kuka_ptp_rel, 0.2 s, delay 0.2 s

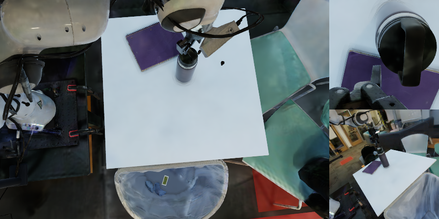R joints 0 28 13 -84 -6 109 -111, 675 117 313, -2 0 -100, -83 -55 2, 65. Camera 529 -256 1116, 3 18 -98, 99 -12 0

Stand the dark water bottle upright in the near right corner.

PTP_REL {A1 -0.14, A2 0.13, A3 0.01, A4 -0.97, A5 0.04, A6 1.23, A7 0.54}
GRIP(65.8)
